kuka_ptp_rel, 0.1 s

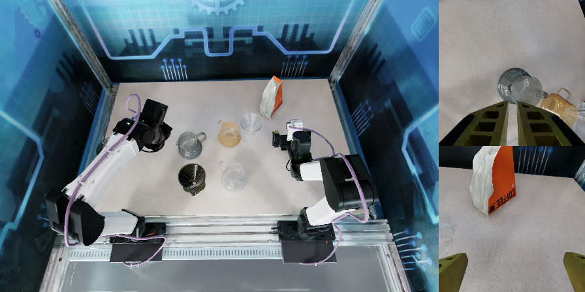R joints 6 89 21 44 9 -3, 381 -289 88, 91 -5 -41, -1 -99 11, 93. L joints -23 76 68 -54 -11 -73, 306 207 199, 50 0 -87, 69 -61 39, 9. Camera -157 -12 941, 49 2 -87, -1 -100 -2

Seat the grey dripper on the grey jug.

L: PTP_REL {A1 2.82, A2 -1.41, A3 -1.51, A4 0.23, A5 0.73, A6 0.36}
L: GRIP(15.4)
